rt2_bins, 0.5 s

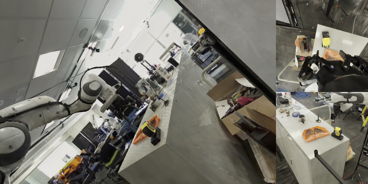R 580 231 185, 1 0 -100, -63 78 -1, 87. Camera 228 -517 317, 55 83 -7, 52 -41 -75

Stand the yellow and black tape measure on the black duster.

1 128 128 128 128 128 128 0
